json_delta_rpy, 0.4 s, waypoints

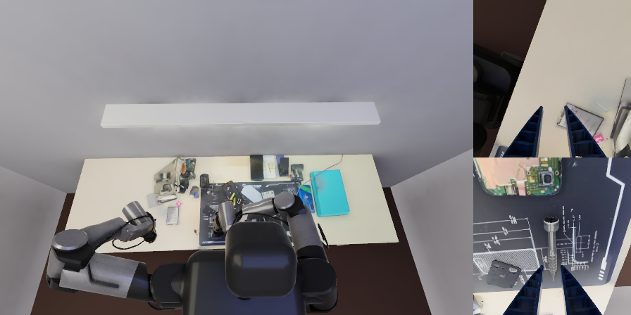R 233 122 34, 2 25 -97, -100 6 0, 21. L 197 417 126, -7 15 -99, 90 44 0, 26. Camera 61 28 1272, 42 -2 -91, -1 -100 2

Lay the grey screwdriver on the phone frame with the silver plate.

{"right": {"position": {"x": 0.0, "y": 0.1, "z": -6.8}, "rotation": {"roll": 0.0, "pitch": 0.1, "yaw": 0.1}}, "left": {"position": {"x": 0.2, "y": 0.1, "z": 0.0}, "grip": 0.26}}
